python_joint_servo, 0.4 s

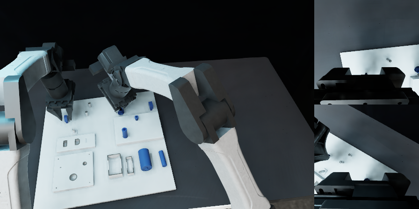R joints 32 134 110 -34 0 0, 457 38 33, 44 28 -86, 54 -84 0, 30. L joints -4 133 111 -57 0 0, 448 219 29, 17 -1 -98, -7 -100 0, 28. Camera -115 0 707, 64 -10 -76, -15 -99 0
right.servo_j([0.562, 2.345, 1.911, -0.595, 0.002, -0.004])
right.gripper.move(0.030)
left.servo_j([-0.069, 2.328, 1.929, -0.999, -0.001, -0.001])
left.gripper.move(0.028)

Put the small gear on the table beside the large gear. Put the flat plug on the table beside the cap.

right.servo_j([0.563, 2.352, 1.931, -0.617, 0.004, -0.005])
right.gripper.move(0.000)
left.servo_j([-0.069, 2.329, 1.929, -0.999, -0.003, -0.002])
left.gripper.move(0.000)
